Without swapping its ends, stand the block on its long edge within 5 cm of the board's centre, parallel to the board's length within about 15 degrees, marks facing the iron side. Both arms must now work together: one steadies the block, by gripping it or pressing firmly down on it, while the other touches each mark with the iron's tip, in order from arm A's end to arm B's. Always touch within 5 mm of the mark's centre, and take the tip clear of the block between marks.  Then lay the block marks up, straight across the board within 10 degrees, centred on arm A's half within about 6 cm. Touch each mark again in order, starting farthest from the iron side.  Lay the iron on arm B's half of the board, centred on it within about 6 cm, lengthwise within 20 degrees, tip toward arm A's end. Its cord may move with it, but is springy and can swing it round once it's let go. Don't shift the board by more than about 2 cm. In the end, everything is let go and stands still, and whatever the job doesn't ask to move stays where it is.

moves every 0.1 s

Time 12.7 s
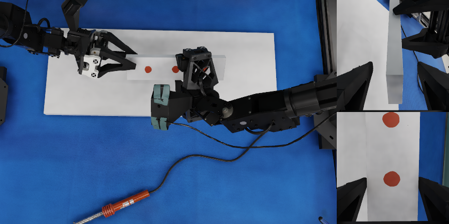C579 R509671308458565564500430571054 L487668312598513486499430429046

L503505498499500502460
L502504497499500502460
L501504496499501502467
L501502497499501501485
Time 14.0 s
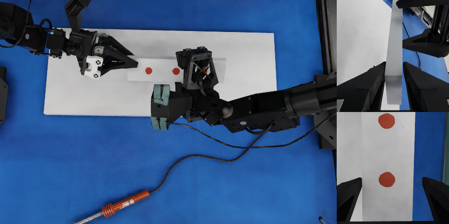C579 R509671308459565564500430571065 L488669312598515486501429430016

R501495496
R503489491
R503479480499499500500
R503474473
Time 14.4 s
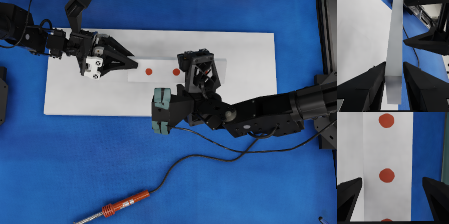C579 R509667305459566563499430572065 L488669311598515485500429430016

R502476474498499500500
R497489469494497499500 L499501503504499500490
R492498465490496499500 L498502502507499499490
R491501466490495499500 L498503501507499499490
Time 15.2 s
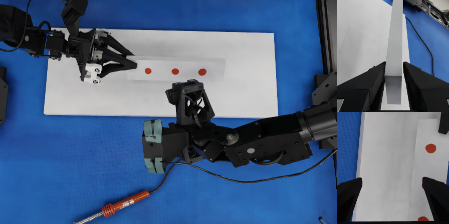C579 R503664282454578543489447584065 L487670312598516488499445417016

R483518459486493497500 L493510501514499501490
R484518460486492498500 L493510500513499501490
R484517459486492498477 L493509500513499501490
R484517458486493498477 L494508500514499500490
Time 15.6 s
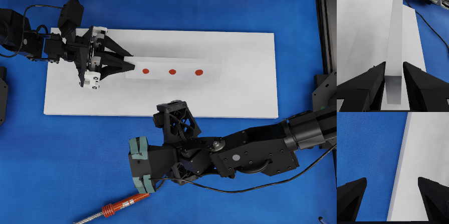C579 R498669269453584526481462590050 L486672312598518492499461408016

R484517459486493498488 L494509500514500500490
R484516457486493498500 L493509500513500501490
R484516458486493498500 L493510500513499501490
R484515458486493498500 L493509500513499501490
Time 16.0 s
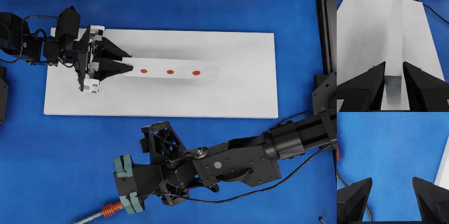C579 R492673256453588508473477593043 L484674312598519495499479402016

R484516458486493498500 L493510499513499501490
R485514459486493499500 L493510499512499501490
R487514463487494499500 L493510500510499501490
R491510472490496499500 L494507499506500500490
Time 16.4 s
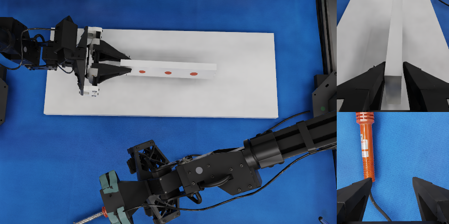C579 R487677244455589492465491593043 L483677312598519498499494400016

R492508476492497499500 L494509500504499500490
R492507478493497499500 L495511500503499501490
R493507479493497500500 L495512500503499502490
R495506483494497500500 L495510499
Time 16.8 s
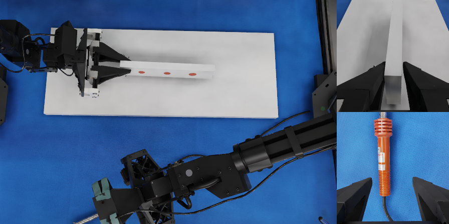C579 R485679238456588484462498592043 L483679312598519499500499400016

R497504488496498500500 L496511499
R498503492 L496511499
R499502494 L496511499
R499502495 L497511499
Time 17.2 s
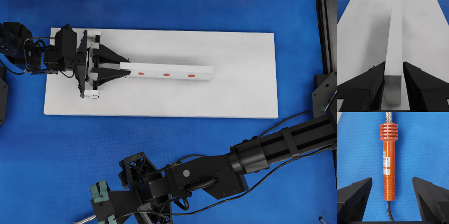C579 R484679237456588482461500592043 L483681312598518500500500400016

R500502495 L496513499
R499502495 L496514500
R500502496 L496514500499500503490
R500501497 L496513500499500504490
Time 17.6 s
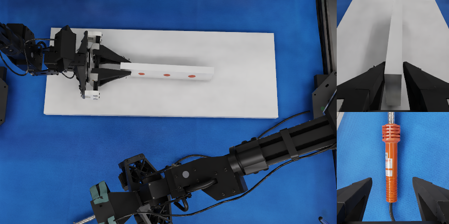C579 R484680236456588481461501592043 L483681312599515500500500400016

R500500498 L496513500499500505490
L495513500499500505490
L495513499499500505490
L495513500499500505490
L495513500499500505490
L495513499499500505490
L495513500499499505490
L495513500499499505490
L495513499499500505490
L495512500499500505490
L494513500499499505490
L495513500499499505490
R498506499 L495512500499499505490
R495512497 L495510500499500505490
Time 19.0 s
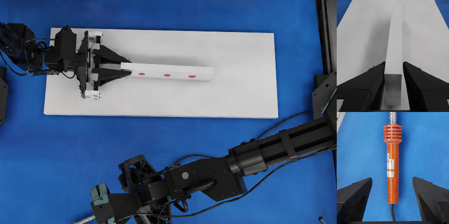C579 R484681235456588481461501592043 L483681312599515499499501400016

R489523496 L495510500499499505490
R485531493 L495508500499499505490
R488525495 L495508500499500505490
R492520496 L495508500499499504490
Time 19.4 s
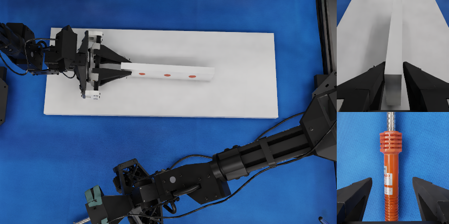C579 R480690234457588481461501592043 L483681312599516499499501400016

R493516494 L495506500499499504490
R495513496 L495507500498499504490
R498509496 L495507500498499503490
R499505498 L494507500499499503490
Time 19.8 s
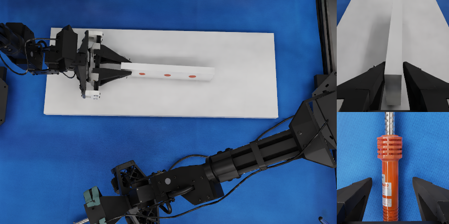C579 R478695234457588481461501592043 L483681312599517499499501400016

R499503498 L495507500499499503490
R500501498 L495507500498499503490
R500500498 L495506500499500503490
R500499498 L495506499
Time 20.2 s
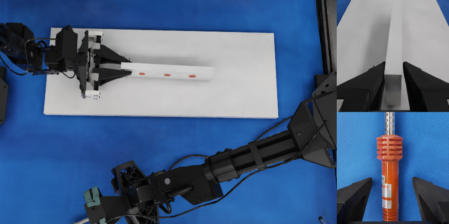C579 R478696234457588481461501592043 L483681312599517499499501400016

R500499498 L496506500
R500499498500499500460 L496506500
R500499498500499500460 L496506499
R500499498500500500472 L496506500
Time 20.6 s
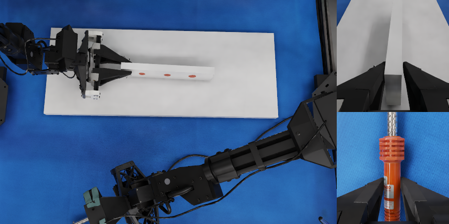C579 R478696233456588481460501592015 L483681312599517499499501400016

R501500499500500500485 L496506500
R500500499500500500486 L496506499
R501500499500500500486 L496506499
R500494500 L496505500
R500488500 L496506500
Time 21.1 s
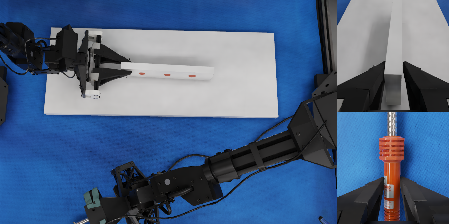C579 R478696233457588481460501592015 L483681312599517499499501400016

R501474501 L495506500
R500460501499501500490 L495506500
R498462501 L496506499
R499464505499507503490 L496506500
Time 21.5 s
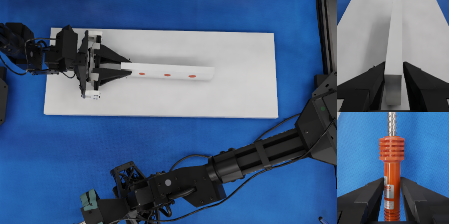C579 R479689233459589481461501592015 L483681312599517499499501400016

R502469511499512503490 L496506499
R507476516500517502490 L496506499
R511485519500519501490 L496506500
R513491522500520500490 L496506500
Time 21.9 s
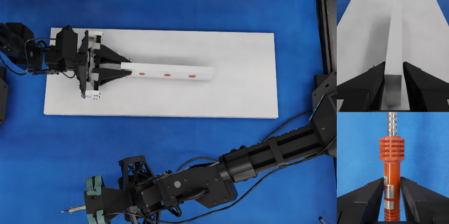C579 R481684238455589490483502598015 L483681312599517499499501400016

R513492522501520500490 L496506499
R513492523501521500490 L496506499
R514493523501521500490 L495506500
R514493522501521500490 L495506500
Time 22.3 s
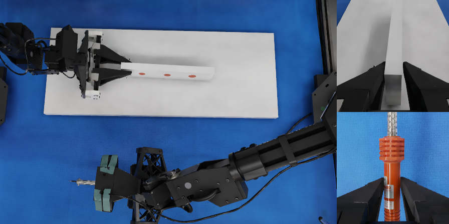C579 R484684245455589503511502599015 L483681312599517499499501400016

R514493523501521500490 L496506499
R515494523501521500490 L496506499
R514493523501521500490 L496506499
R514494524502521500490 L496506499
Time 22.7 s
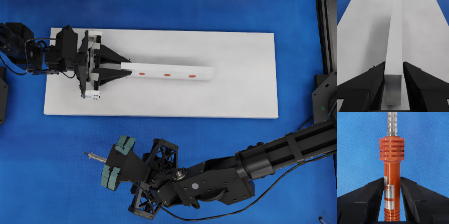C579 R488683252458590515538502593015 L483681312599517499499501400016

R515495524502521499490 L496506500
R515495524501521499490 L496506499
R515495524501522499490 L496506499
R515495526501522500490 L495506500
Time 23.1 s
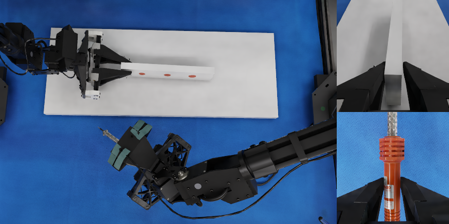C579 R493683258465590525561502579015 L483681312599517499499501400016

R515496528502522499490 L495506500
R515495528502523499490 L496506499
R515495529501523499490 L496506499
R513496530501523499490 L496506499
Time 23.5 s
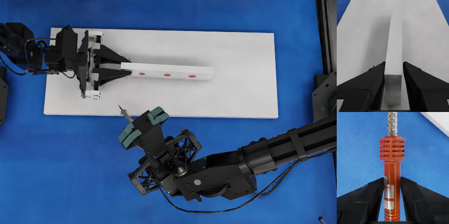C579 R497683265474590534580500560015 L483681312599517499499501400016

R513497528501521499490 L496506500
R510496522501515500490 L496506499
R507500516501511500490 L495506499
R507504513501509500490 L495506500
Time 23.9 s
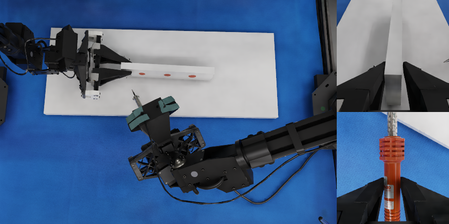C579 R499683270480590538589501545015 L483681312599517499499501400016

R507505513501508499490 L496506499
R507507514502507498490 L496506500
R508509514502506498490 L496506499
R507511513502505498490 L496506499
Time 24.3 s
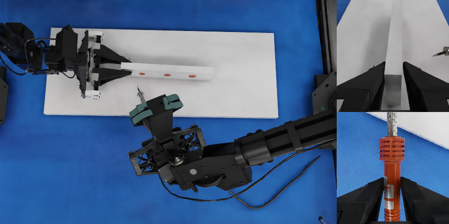C579 R500684271482590539592502539015 L483681312599517499499501400016

R506513511502504498490 L496506499
R506512511502503497490 L496506500
R506510510502502497490 L495506500
R506507510502502498490 L496505499
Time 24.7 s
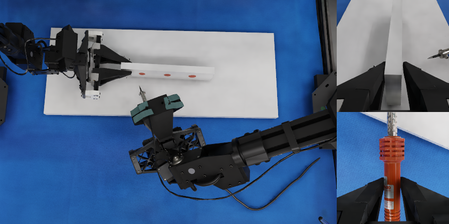C579 R500685272483590539593501537015 L483681312599517499499501400016

R506506509502502498490 L496506499
R505506509502501498490 L496506499
R505506509502501498490 L496506500
R505505507 L496506499
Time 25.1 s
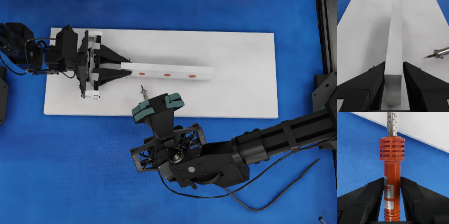C579 R501686273484590540593500537015 L483681312599517499499501400016

R503502505 L496506499
R501501502 L496506499
L496506499
L496506499
L496506500
L496506499
L496506499
R499501503 L496506500
R497501505500502500490 L495506500
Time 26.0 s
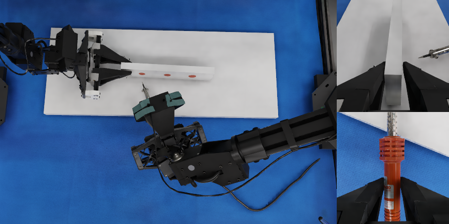C579 R501687274485590541593499536015 L483681312599517499499501400016

R496501507 L496506499
R496500507 L496506499
R495498507500502501490 L496506500
R495497503 L496506499
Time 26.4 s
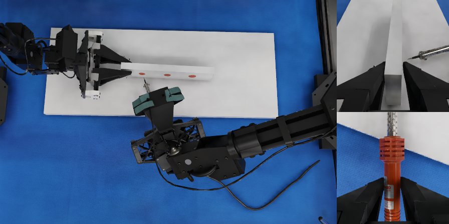C579 R501688277487590542594498534015 L483681312599517499499501400016

R496497500 L496506500
R496496499 L496506499
R496496498 L496506499
R496496498 L496506499
R496497499 L496506499
R496496499 L496506500
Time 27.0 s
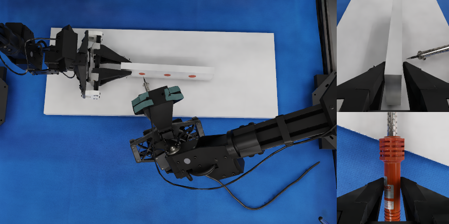C579 R501688277487590542594499533015 L483681312599517499499501400016

R497498499 L496506499
L496506499
L496506499
L496506499
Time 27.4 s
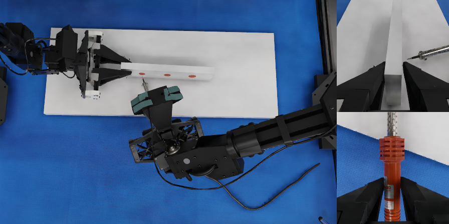C579 R500688277486590541594499533015 L483681312599517499499501400016

L496506499
L496506499
L496506499
L496506500
L496506499
L496506499
R500501502 L495506500
R500500503 L496506500
R500501506500501500490 L496506500
R500500509 L496506499
R501501508 L496506499
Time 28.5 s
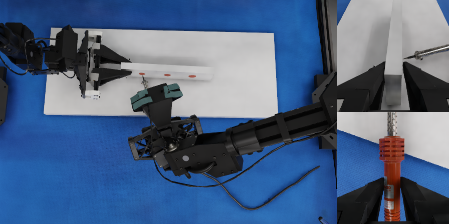C579 R500687278486590541595500532015 L483681312599517499499501400016

R501500504 L496506499
R501500503 L496506499
R502500504 L496506500
R502500503 L496506499
R502500503 L496506499
R502500503 L496506499
R502500503 L496506499
R501500503 L496506499
R501500503 L496506499
R501500503 L496506499
R500499502 L496506499
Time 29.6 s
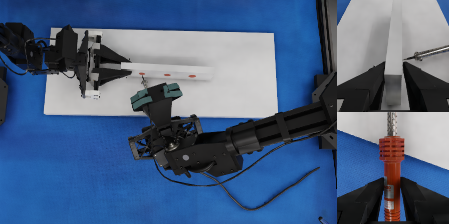C579 R500688279486590541594499533015 L483681312599517500499501400016

R500499502 L496506500
R500499502 L496506499
R500499502 L496506499
R500499502 L496506499
R500499502 L496506499
L496506499
L496506499
R499498495 L496506499
R499497489 L496506499
R505495485 L496506499
R509492481 L496506499
R518494482 L496506499
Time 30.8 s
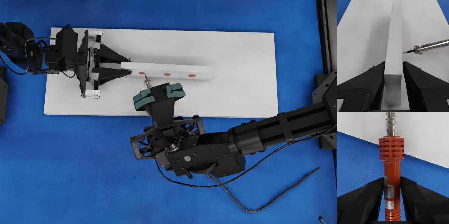C579 R502686278488590542595498530015 L483681312599517500500501400016

R526499484 L496506499
R526503484499496500490 L496505499
R521504485499496500490 L496505499
R517503486499495501490 L496505499
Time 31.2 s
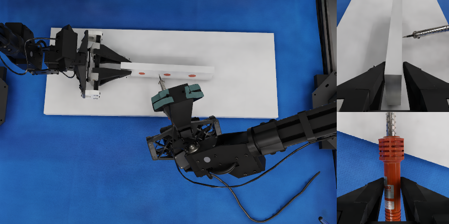C579 R511687278488590542595498531015 L483681312599517500500501400016

R515503487500496501490 L496505499
R512503487500496501490 L497505500
R510503486500496500490 L497505499
R509503488499496500490 L496505499
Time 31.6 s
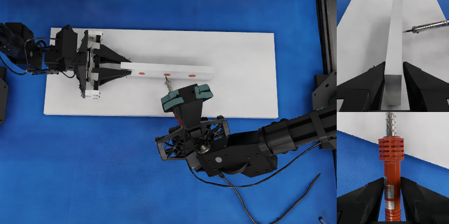C579 R514687278487590542595499532015 L483681312599517500500501400016

R506502490499498500490 L496506499
R503503493 L496506499
R501503494 L496506499
R501503493 L496506499
R501503492 L496505499
R501502492 L496506499
R501502492 L496506499
R501502492 L496506498
R501502493 L496505499
R501502494 L496505499
R501502495 L496505499
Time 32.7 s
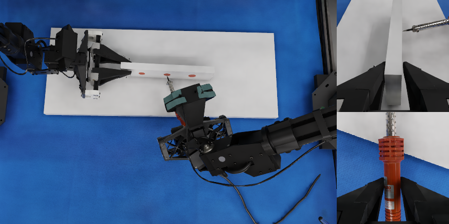C579 R515687278486590541595499533015 L483681312599517500499501400016

R501502495 L497505499
R501501496 L496505499
R501502497 L496506499
L497506499
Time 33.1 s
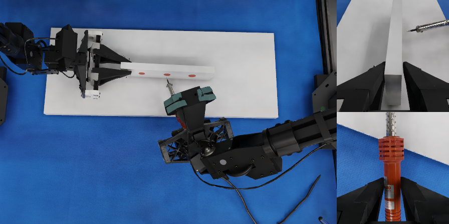C579 R515687277486590541594499534015 L483681312599517500499501400016

L496505499
L496505499
L496506498
R500502502500501500490 L496506499
R500502504 L496506499
R500502506500502500490 L496506499
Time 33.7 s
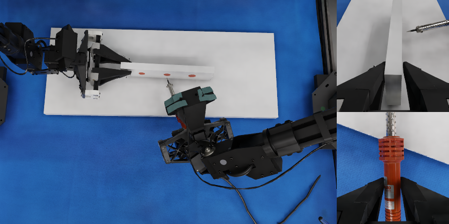C579 R516687277486590541594500533015 L483681312599517500499501400016

R499501509 L496506499
R500501509 L496505499
R500501507 L496505499
R499501505 L496506498
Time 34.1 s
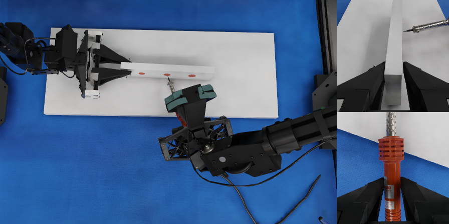C579 R516688278486590541595500532015 L483681312599517500499501400016

R499500503 L497506499
R499500503 L496506499
R499500503 L496505499
R499500502 L496506499
R500501502 L496505499
R499500502 L497506499
R499500502 L496505499
L497505499
L497506499
L496505499
L496505499
R499498495 L496506499
R499497489 L497506499
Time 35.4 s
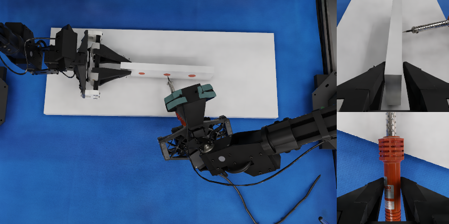C579 R515688278487590541595499532015 L483681312599517500499501400016

R505495485 L497506499
R509492482 L497505499
R519495484 L497505499
R526496486 L496506498
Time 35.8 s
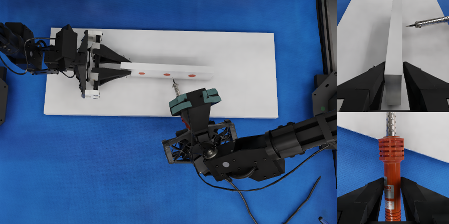C579 R519688276489590542595498530015 L483681312599517500499501400016

R526498489499497501490 L496506498
R523499492499497501490 L497506499
R519499493499497501490 L497505500
R516499493500497501490 L496505499
